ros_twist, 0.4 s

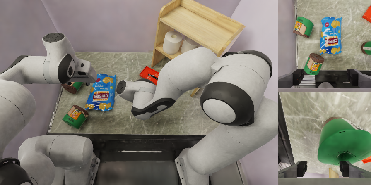R 307 -74 137, 12 -56 -82, 97 25 -3, 60. L 326 303 315, -1 2 -100, -2 -100 -2, 78. Camera -102 18 952, 51 -3 -86, -1 -100 3

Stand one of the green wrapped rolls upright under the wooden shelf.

right_twist: {linear: {x: 0.002, y: -0.005, z: -0.033}, angular: {x: 0.01, y: 0.01, z: 0.00}}
right_gripper: {position: 0.060}
left_twist: {linear: {x: 0.000, y: 0.000, z: 0.000}, angular: {x: 0.00, y: 0.00, z: 0.00}}
left_gripper: {position: 0.078}
